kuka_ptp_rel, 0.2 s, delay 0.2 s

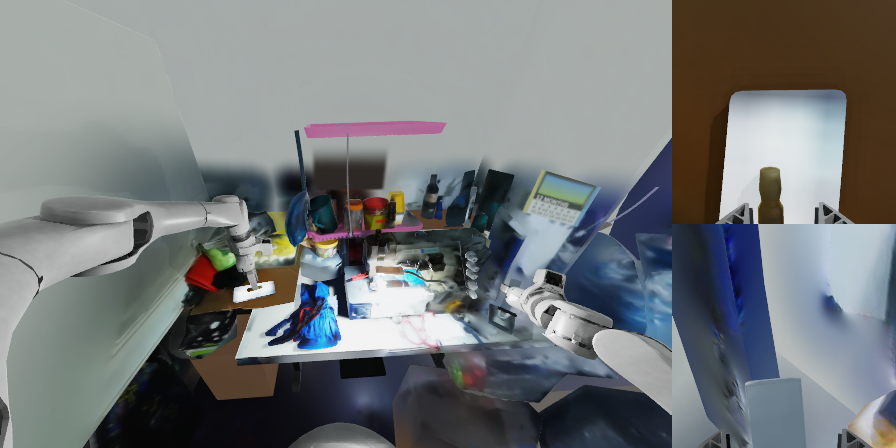R joints -81 -46 24 -118 74 -27 -45, 519 -589 135, 72 -46 -52, -56 -83 -4, 54. L joints -36 43 107 -63 -22 37 -61, 619 357 62, 7 2 -100, -93 -35 -7, 31. Base. Camera 47 26 659, 87 0 -49, 0 -100 0

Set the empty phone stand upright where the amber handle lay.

R: PTP_REL {A1 -1.13, A2 -0.57, A3 1.92, A4 3.07, A5 -0.10, A6 -0.10, A7 3.84}
R: GRIP(34.9)
L: PTP_REL {A1 -2.14, A2 3.94, A3 0.31, A4 -7.52, A5 -0.60, A6 3.48, A7 2.02}
L: GRIP(31.9)
